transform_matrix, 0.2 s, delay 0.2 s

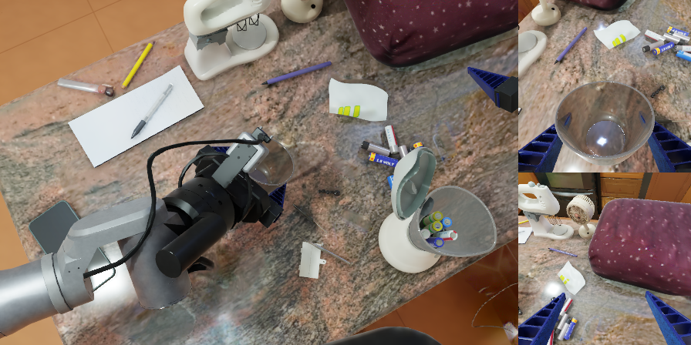R 434 -412 218, 74 31 -60, 38 -92 -2, 103. L 396 -55 72, 42 -63 -65, -84 -55 -1, 88. Camera 180 7 886, 25 -7 -97, -26 -96 0
right matrix: 0.560 0.381 0.735 0.434 0.217 -0.924 0.314 -0.412 0.800 -0.016 -0.600 0.218; gripper: 0.103
left matrix: 0.352 -0.836 0.422 0.396 -0.552 -0.549 -0.628 -0.055 0.756 -0.012 -0.654 0.072; gripper: 0.088

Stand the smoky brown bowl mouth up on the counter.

left matrix: 0.216 -0.837 0.503 0.385 -0.336 -0.547 -0.767 -0.044 0.917 -0.004 -0.399 0.066; gripper: 0.077
